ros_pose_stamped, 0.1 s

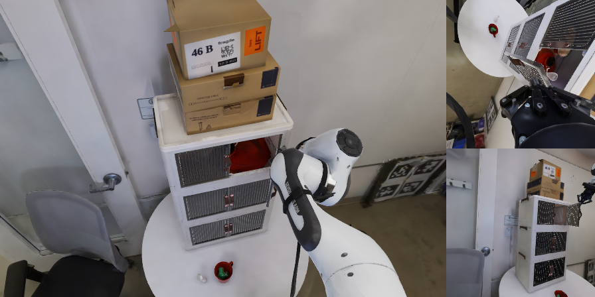R 507 -286 758, 53 4 -85, 81 27 52, 0. Camera 29 126 1492, 63 -26 -73, -39 -92 0
pose: {position: {x: 0.5066, y: -0.2856, z: 0.7577}, orientation: {x: 0.578, y: 0.769, z: 0.181, w: 0.207}}
gripper: {position: 0.0004}

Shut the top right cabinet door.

pose: {position: {x: 0.5206, y: -0.2502, z: 0.7550}, orientation: {x: 0.593, y: 0.746, z: 0.202, w: 0.227}}
gripper: {position: 0.0001}
